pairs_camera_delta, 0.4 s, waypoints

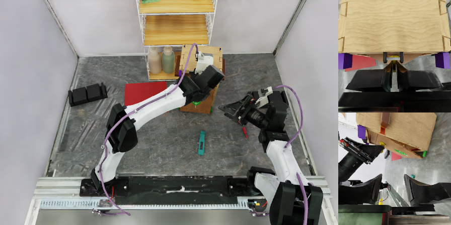R 228 -10 896, -65 -50 57, 46 34 82, 69. L 124 -113 929, 12 -43 89, 99 11 -8, 8. Camera 955, -3 -50 -87

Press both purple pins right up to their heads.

R: position x=+0 y=+0 z=+0 grip=+1 | L: position x=+0 y=-2 z=-4 rotation rx=+0.3 ry=+0.6 rz=-0.2 grip=-8
